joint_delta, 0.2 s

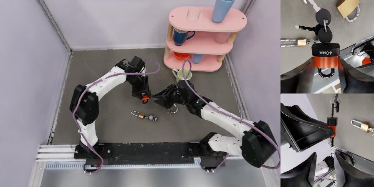R joints 36 65 37 -5 -16 89, 234 -43 184, 49 69 -53, -44 -33 -84, 35. L joints -36 108 89 -55 21 -37, 268 12 139, -1 -45 -89, -4 -89 45, 42. Camera -171 15 975, 48 3 -88, -1 -100 -4

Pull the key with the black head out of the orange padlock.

R416576544487445442501 L516491478529594611458
